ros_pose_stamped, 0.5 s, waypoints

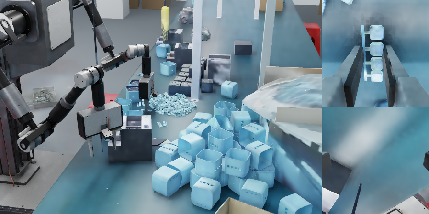R 395 -412 112, 1 3 -100, -69 -72 -3, 82. L 427 153 25, -1 0 -100, 2 -100 0, 15. Camera 850 -1698 881, -17 90 -41, 98 19 0
right_pose: {position: {x: 0.3945, y: -0.4123, z: 0.1117}, orientation: {x: -0.927, y: 0.374, z: -0.001, w: 0.015}}
right_gripper: {position: 0.0820}
left_pose: {position: {x: 0.4275, y: 0.1531, z: 0.0246}, orientation: {x: -1.000, y: -0.009, z: 0.003, w: 0.001}}
left_gripper: {position: 0.0150}

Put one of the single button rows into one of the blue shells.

right_pose: {position: {x: 0.3945, y: -0.4123, z: 0.1117}, orientation: {x: -0.928, y: 0.373, z: 0.000, w: 0.015}}
left_pose: {position: {x: 0.3903, y: 0.1382, z: 0.1070}, orientation: {x: -0.986, y: -0.166, z: 0.001, w: -0.001}}
left_gripper: {position: 0.0108}
